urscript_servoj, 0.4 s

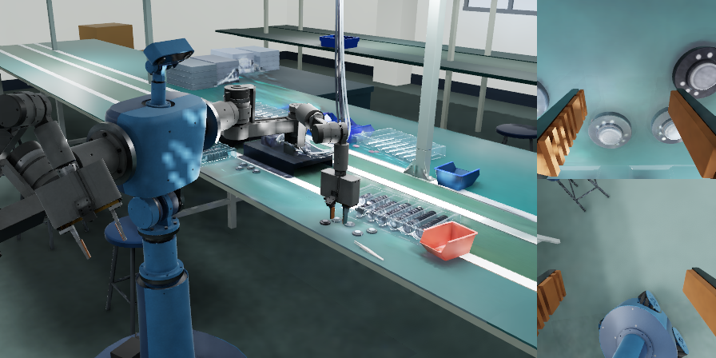R joints -120 5 115 -80 113 62, 319 -485 303, 49 3 -87, -54 -77 -33, 68. L joints -3 30 -101 -88 88 66, 396 428 35, 0 1 -100, -96 29 0, 47. Base. Camera 1140 -1194 815, -50 80 -34, 85 53 0
servoj([-2.0905, 0.0908, 2.0045, -1.3899, 1.9699, 1.0748]) # right
rq_move(0) # right
servoj([-0.0543, 0.5209, -1.7635, -1.5364, 1.5419, 1.1500]) # left
rq_move(77) # left
set_base([0.000, 0.000, 0.0000])

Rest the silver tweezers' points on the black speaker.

servoj([-0.0553, 0.7578, -1.4654, -1.5408, 1.5435, 0.8056]) # left
rq_move(81) # left
